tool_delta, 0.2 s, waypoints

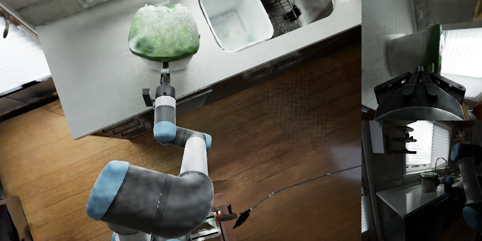R -59 740 313, -2 28 96, 0 -96 28, 1. Camera 919, 0 99 13, 100 0 0

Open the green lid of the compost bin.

R503526490503500499499
